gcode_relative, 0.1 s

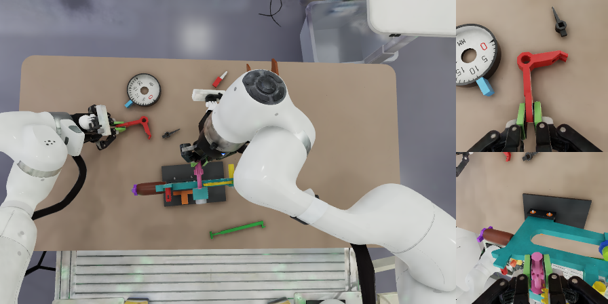R 520 32 227, -29 32 -90, 8 -93 -36, 13. L 635 280 19, 17 -60 -78, -96 -27 0, 7. Camera 476 10 1020, 8 -6 -99, 0 -100 6

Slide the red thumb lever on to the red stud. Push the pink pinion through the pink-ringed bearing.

T1 G91 G1 X-4.1 Y-0.6 Z-0.1 A0.0 B0.0 C0.0 S0.0
T2 G91 G1 X0.0 Y0.0 Z0.0 A0.0 B0.0 C0.0 S0.0
